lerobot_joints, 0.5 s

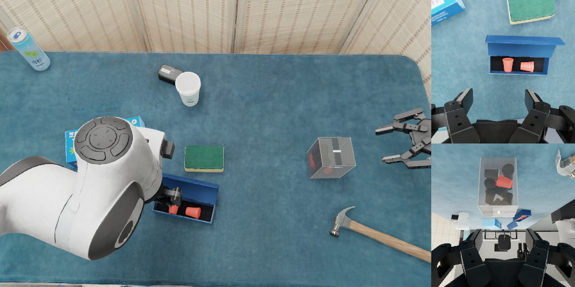R joints -44 37 11 -92 38 86 -4, 538 -409 178, -6 86 -50, -100 -7 0, 60. L joints -15 -14 -4 -151 -1 137 -54, 389 115 183, 0 0 -100, -16 -99 0, 70. Camera 245 -27 865, 38 2 -93, 4 -100 0
{"right_j1.pos": -43.7, "right_j2.pos": 37.2, "right_j3.pos": 11.0, "right_j4.pos": -92.5, "right_j5.pos": 37.8, "right_j6.pos": 86.5, "right_j7.pos": -4.1, "right_grip.pos": 70, "left_j1.pos": -15.4, "left_j2.pos": -14.1, "left_j3.pos": -3.8, "left_j4.pos": -151.4, "left_j5.pos": -1.3, "left_j6.pos": 137.2, "left_j7.pos": -54.4, "left_grip.pos": 82}

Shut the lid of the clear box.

{"done": true}
